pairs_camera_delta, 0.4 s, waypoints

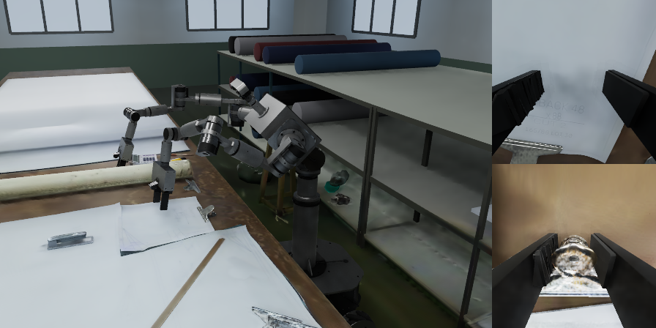R -652 35 2231, -32 93 19, -39 -32 87, 38. L -355 162 1795, -16 95 25, -52 -30 80, 72. Base. Camera 825, 0 -94 -34

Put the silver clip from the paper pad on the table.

R: position x=-22 y=-142 z=-42 rotation rx=-8.2 ry=+3.0 rz=+1.0 grip=-38 | L: position x=+0 y=+0 z=+0 | base forward=+0 left=+0 turn_left=+0.0
